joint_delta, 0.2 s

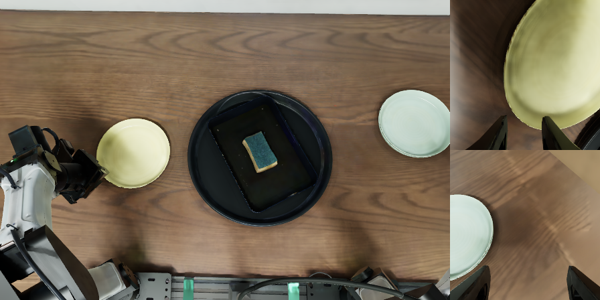R joints -53 68 44 -17 -10 -8, 240 -512 189, 59 -48 -65, -64 -77 0, 55. L joints 31 84 47 -47 22 -19, 245 325 79, 27 -27 -92, 71 -59 38, 26. Camera 31 22 915, 32 2 -95, 3 -100 -1

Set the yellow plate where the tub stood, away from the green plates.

R500500500500500500499 L489426544443460535501
